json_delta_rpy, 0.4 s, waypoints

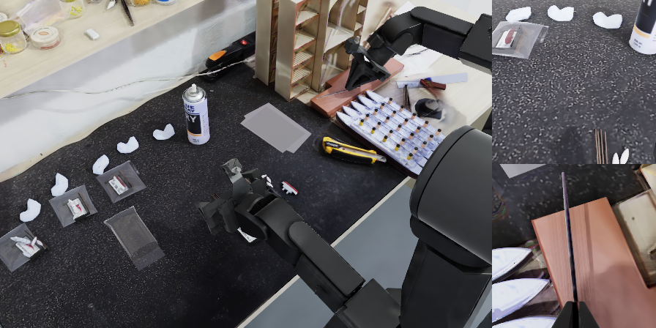R 484 -266 64, 24 57 -78, 91 -42 -3, 4. L 438 223 95, 92 -1 -40, -1 -100 0, 99. Camera -66 626 920, 48 -45 -75, -69 -72 0

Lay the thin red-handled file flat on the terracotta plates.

{"right": {"position": {"x": 5.9, "y": -11.2, "z": 4.0}, "rotation": {"roll": -0.4, "pitch": -1.1, "yaw": -0.3}, "grip": 0.00}}
